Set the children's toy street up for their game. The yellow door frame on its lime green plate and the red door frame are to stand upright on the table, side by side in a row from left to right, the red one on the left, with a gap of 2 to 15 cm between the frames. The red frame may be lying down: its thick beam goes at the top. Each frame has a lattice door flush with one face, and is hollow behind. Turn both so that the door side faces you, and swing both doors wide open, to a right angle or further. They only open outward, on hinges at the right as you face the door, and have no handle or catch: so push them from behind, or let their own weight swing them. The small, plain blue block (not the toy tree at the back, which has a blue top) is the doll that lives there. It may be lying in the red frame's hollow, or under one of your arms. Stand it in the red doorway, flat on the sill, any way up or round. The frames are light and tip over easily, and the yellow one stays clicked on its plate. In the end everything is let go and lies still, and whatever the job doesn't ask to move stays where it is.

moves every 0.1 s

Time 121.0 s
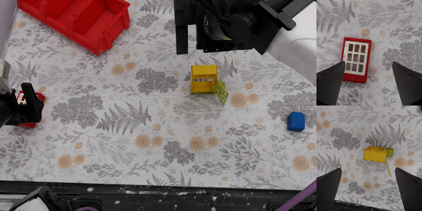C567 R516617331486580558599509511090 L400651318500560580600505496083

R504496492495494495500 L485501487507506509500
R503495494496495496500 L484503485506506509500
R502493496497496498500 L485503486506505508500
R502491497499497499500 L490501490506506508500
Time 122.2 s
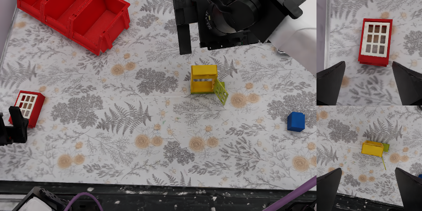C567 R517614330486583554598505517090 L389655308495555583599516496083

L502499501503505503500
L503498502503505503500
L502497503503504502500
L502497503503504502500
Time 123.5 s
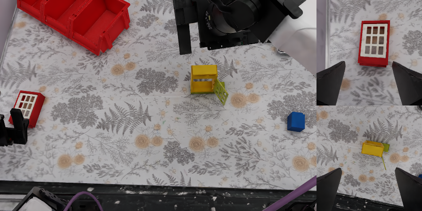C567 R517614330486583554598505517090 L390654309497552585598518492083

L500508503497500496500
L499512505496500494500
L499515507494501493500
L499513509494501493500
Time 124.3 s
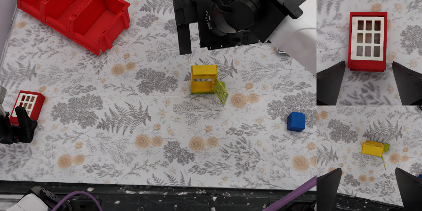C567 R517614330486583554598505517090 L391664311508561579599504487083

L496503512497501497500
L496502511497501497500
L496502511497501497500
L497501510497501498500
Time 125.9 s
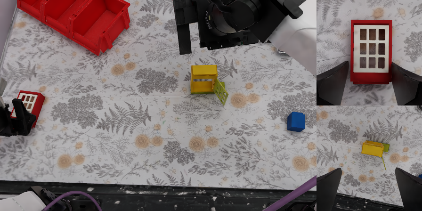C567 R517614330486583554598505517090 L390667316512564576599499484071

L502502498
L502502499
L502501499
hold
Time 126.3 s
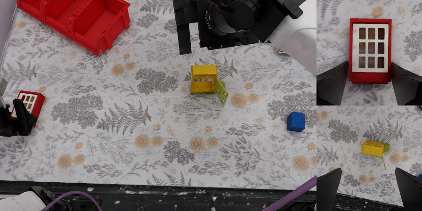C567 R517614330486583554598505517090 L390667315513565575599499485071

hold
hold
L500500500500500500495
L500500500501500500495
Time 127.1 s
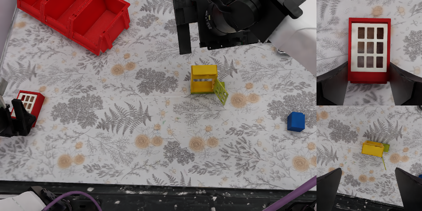C567 R517614330486583554598505517090 L390667315513565575599498485064

L500500500501500500495
L500500500500500500495
L500497500501500501507
L500494500502500502500
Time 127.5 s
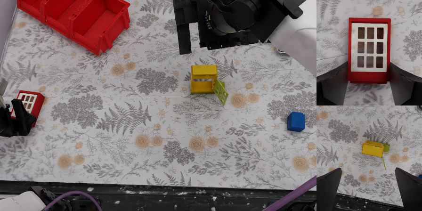C567 R517614330486583554598505517090 L390667315513565575599498485064

L500487500505500504500
L500479500507500507500
L500476500508501508500
L502480499507501507500
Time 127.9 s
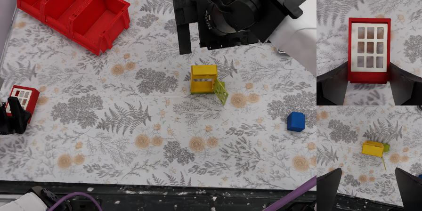C567 R517614330486583554598505517090 L389661316508561579599506485064

L504491497504501503500
L505500496
L505503496
L505503496
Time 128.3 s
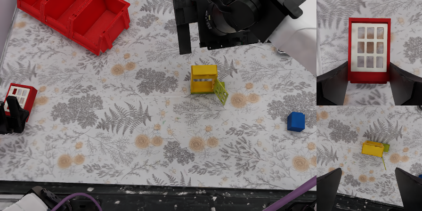C567 R517614330486583554598505517090 L389659316507559580599508485064

L504502496
L504502496
L504501497
L503499499
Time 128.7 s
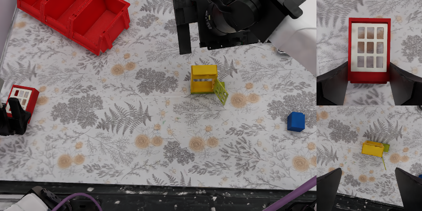C567 R517614330486583554598505517090 L390660316508559580599507485064

L502499501
hold
hold
hold
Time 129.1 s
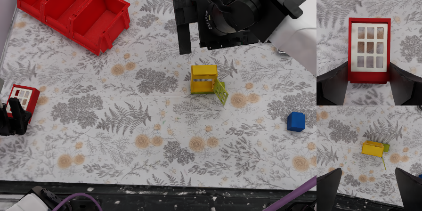C567 R517614330486583554598505517090 L391660316509559580598507484064

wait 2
L503499500499502503500
L507498501499504506500
L515497501498508511500
L523497501496512516500
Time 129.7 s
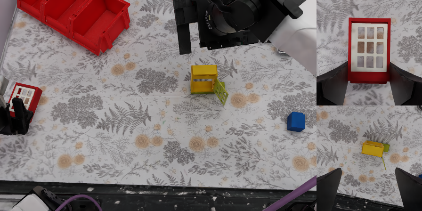C567 R517614330486583554598505517090 L394658316510558581597513478064

L526498499494514520500
L525499498493514521500
L523501496492513522500
L522503495491513522500
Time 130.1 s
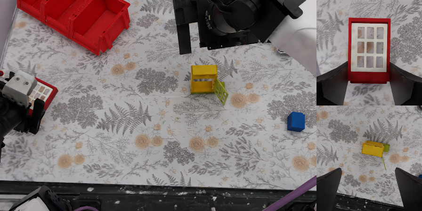C567 R517614330486583554598505517090 L404655318514561578586531460064

L521503494491513523500
L520502494492512524500
L519502495492512524500
L518501496493511525500
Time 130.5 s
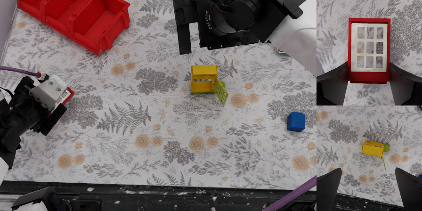C567 R517614330486583554598505517090 L415655318516567572569545443064

L516500496493511525500
L515498497494511526500
L513494498495510526500
L513490501496510526500
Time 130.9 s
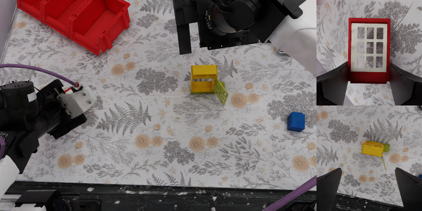C567 R517614330486583554598505517090 L425657316514574565546553429064

L513487504497510526500
L513484507498511526500
L514485507499511526500
L514486507499511526500
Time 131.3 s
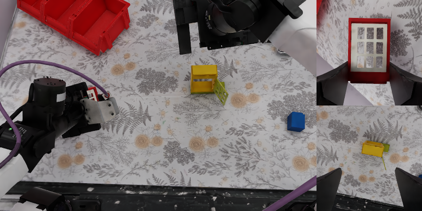C567 R517614330486583554598505517090 L434656316510579561520558421064

L515486507499511526500
L515486508500511526500
L516485509500512526500
L516485508500512526500
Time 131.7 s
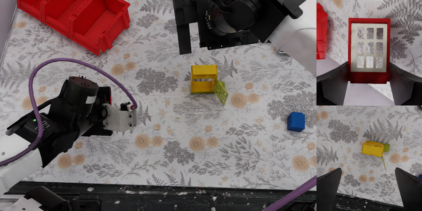C567 R517614330486583554598505517090 L442655316505582557493558419064

L517486508500512527500
L518486507500513527500
L518486507500513527500
L518486507500514526500
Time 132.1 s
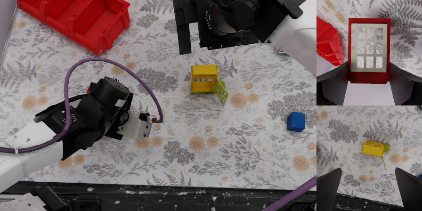C567 R517614330486583554598505517090 L451654317498583555467551421064

L518486507500514526500
L519486507500514526500
L520487507500515527500
L520487508501515527500
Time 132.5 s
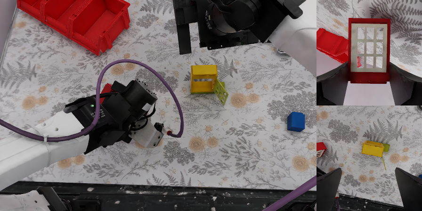C567 R517614330486583554598505517090 L460653317491584553444540428064

L520488507501516528500
L520488507501516528500
L521488508501516528500
L520488508502516527500
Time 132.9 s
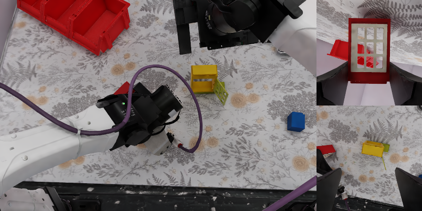C567 R517614330486583554598505517090 L469654318485583553425525439064

L511487507503511522500
L508490506503510521500
L506492506502509520500
L507493507502508519500
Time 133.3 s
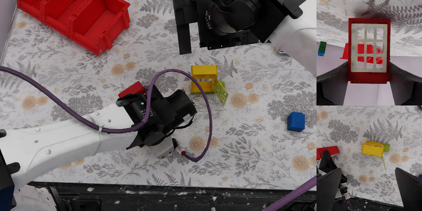C567 R517614330486583554598505517090 L474654318480582554416513447064

L504496506502506517500
L499496506503504515500
L497498505502502513500
L497500504502502513500
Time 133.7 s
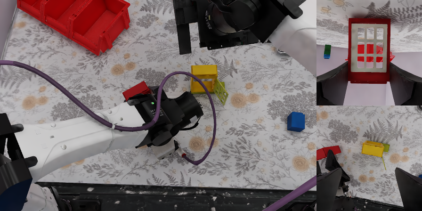C567 R517614330486583554598505517090 L476655319476580554413507451064

L498501504501501511500
L497502502501501510500
L497503502500501509500
L496503501500500509500
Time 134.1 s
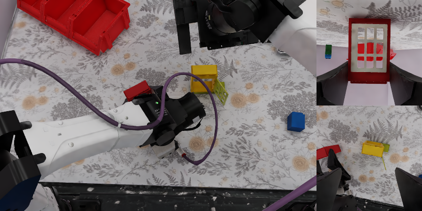C567 R517614330486583554598505517090 L476656320473579555412504452064

L497503501500500508500
L497502500500500507500
L496502499500500506500
L497502499499500506500
L496502499499500506500
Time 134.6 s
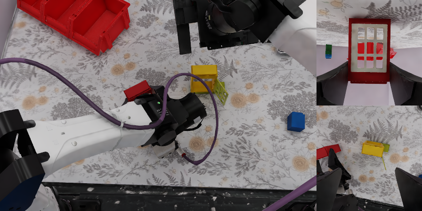C567 R517614330486583554598505517090 L476656320472578556412502452064

L497502499499500506500
L496502499499500504500
L496502498499500503500
L497502498
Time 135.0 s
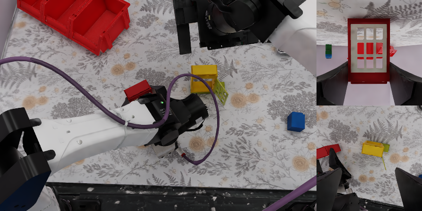C567 R517614330486583554598505517090 L476656320470577556412500453064

L497502498
L497502498
L497502498
L497501498499500501527
L497501498499500501527
L499500499500500501521
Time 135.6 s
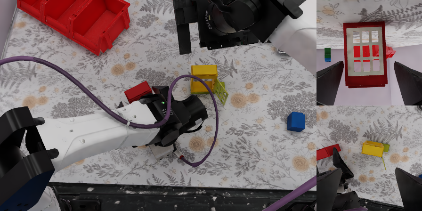C567 R517614330486583554598505517090 L475657319468578554412496453090

L501496502
L502496503503499498500
L502496503503499498500
L502496503503500498500
R507499499498500500500 L503492502504500497500
R515498499496501499500 L504488500504501496500
R530496498493502499500 L506480497506502494500
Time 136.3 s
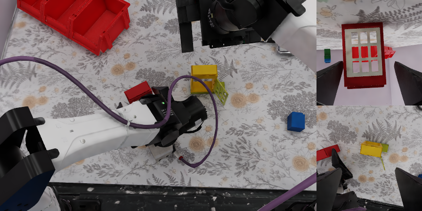C567 R519614331487583554599506515090 L474657319467578553412495453090

R541495495491502499500 L507472494507503491500
R540496492490501499500 L508469494508503490500
R542495488489500499500 L508465494508504488500
R541490485489499499500 L508464493508504488500
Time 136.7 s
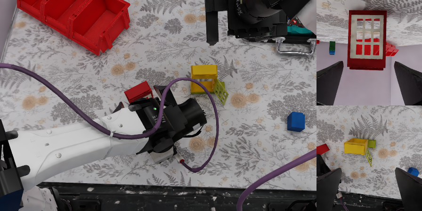C567 R532614332491588547599506508090 L476650316476578558410505456090

R540489485490498500500 L508465491508504488500
R543489484489499500500 L508468492508504489500
R544492483488498499500 L506473494506503491500
R538493482488498499500 L504480496505502493500
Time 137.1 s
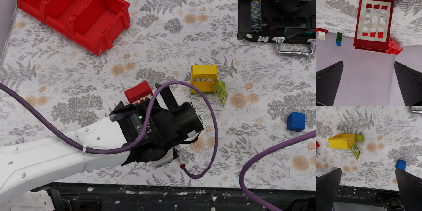C567 R546610332492591542600507503090 L479643314486577563409515461090

R531495484489497499500 L502485499504498493495
R524500484488497499500 L501489500503495492495
R514504486490496500500 L500491502502488488494
R507505487491496500500 L500491503502483484500
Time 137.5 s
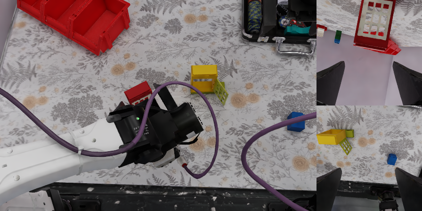C567 R554608331494593537600506502090 L478642313487576563411519458085

R501504488493496500500 L501491504501479480500
R498503490495496500500 L503492505501477478500
R498503492496497500500 L502496505500475478500
R498503492496497501500 L501498505499475479500
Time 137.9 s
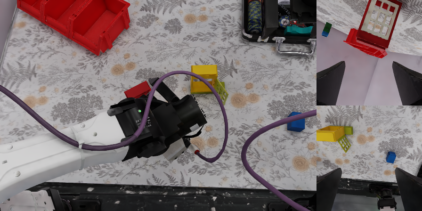C567 R555608329493594534600506503090 L478640314487578561427534441084

R498503493496498501500 L501498505499474479500
R498503495497498500500 L502497504499474478500
R499502497 L502497504499474478500
L502497503499474478500
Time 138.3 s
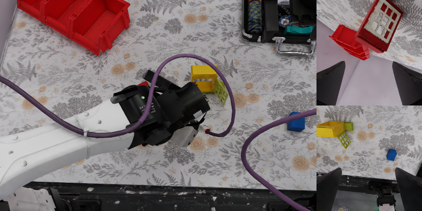C567 R554609328492595531600507505090 L478640315487581558449544426084

L502498503499474479500
L502498504499473479500
L503498504499473479500
L503498504499473479500
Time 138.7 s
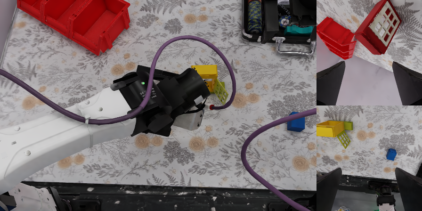C567 R554609328492595531600507505090 L477640316486583554476550417084

L503498503499473480500
L504498503499473480500
L504498504499473480500
L504497504499473480500
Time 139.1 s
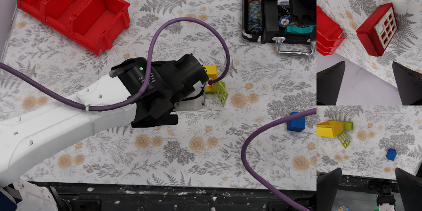C567 R554609328492595531600507505090 L476640317486586549505550414084

L504497504500472480500
L505497504500472480500
L505497504500472481500
L505497504500472481500
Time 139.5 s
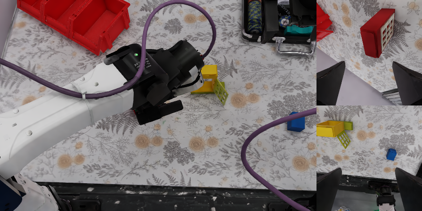C567 R554609328492595531600507505090 L475640317487588546534547419084

L505497505500472481500
L505497505500472481500
L505497505500472481500
L506497505500472481500
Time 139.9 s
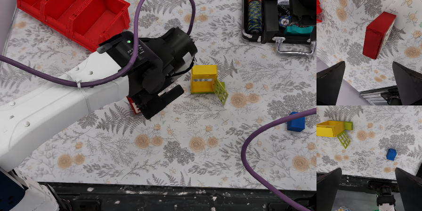C567 R554609328492595531600507505090 L475641318488590542560540431084

L507496505500472482500
L507496506500472482500
L507496506500471482500
L506496506500471482500
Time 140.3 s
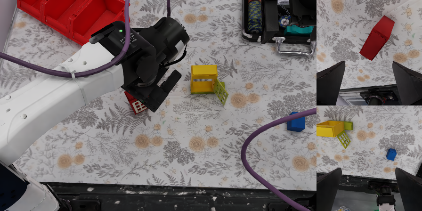C567 R554609328492595531600507505090 L474641318489592538580531449084

L506496506500471482500
L507495507500471482500
L507495507500471483500
L507495508500471483500
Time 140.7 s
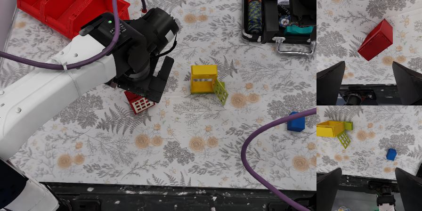C567 R554609328492595531600507505090 L474641319491593534594520472084

L508495508500471483500
L507495507500471483500
L507495508500471484500
L507494508500471484500
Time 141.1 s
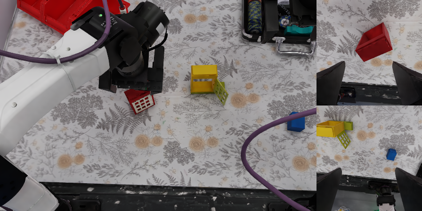C567 R554609328492595531600507505090 L473642320492595531600509498084

L507494508500471484500
L507494508500471484500
L506495508500471484500
L506496507500471485500
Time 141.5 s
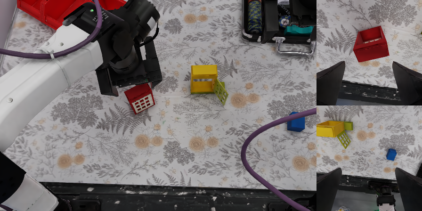C567 R554609328492595531600507505090 L474642321495596528597498525084

L505497506500475487500
L505498505501479488500
L504498504501486491500
L504496504502492493500
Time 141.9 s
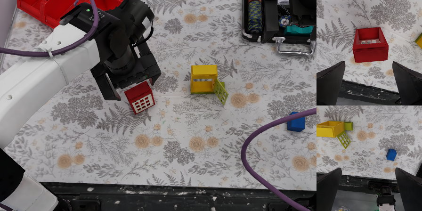C567 R554609328492595531600507505090 L473644320495597524590494542084

L505492506504495494500
L505491506504497494500
L505492506504498495500
L505491506504499495500
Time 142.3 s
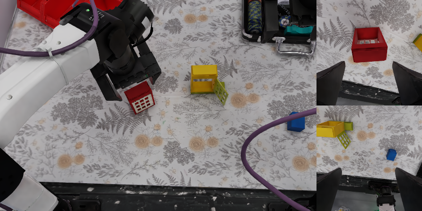C567 R554609328492595531600507505090 L474644321496597524589492544084

L504492506504499496500
L502493505503499497500
L501495503502499498500
L500497501
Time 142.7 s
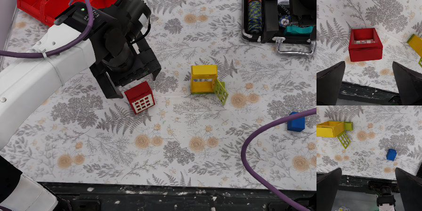C567 R554609328492595531600507505090 L475642322499596527589488545084

L500499500
L500500500
hold
L500503500
L500506501499501501500
L499513501496500502500
L497520501494500503500
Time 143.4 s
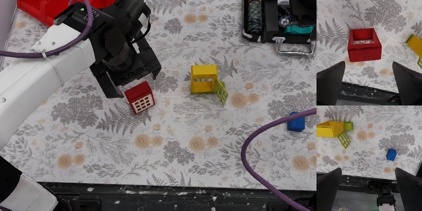C567 R554609328492595531600507505090 L475642322500596527588487545084

L497526502492500504500
L497531502491501505500
L498531501491501505500
L499526500493501504500
